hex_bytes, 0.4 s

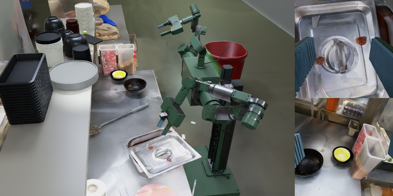R 101 804 2057, -93 36 -10, -21 -27 94, 86. L 74 964 1131, -43 90 -11, -32 -3 95, 55. Camera 1243, 0 56 83, 100 0 0

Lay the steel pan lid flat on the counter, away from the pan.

7EF80181680080080000554E821BC58E250669A81B
